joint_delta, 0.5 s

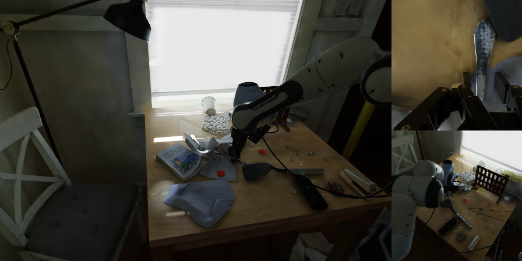R joints -9 50 0 -86 0 136 -16, 699 -106 13, 0 0 -100, -14 99 0, 37. Camera 282 607 646, 58 -62 -53, -72 -70 3

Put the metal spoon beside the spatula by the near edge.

R499501501504499500496463
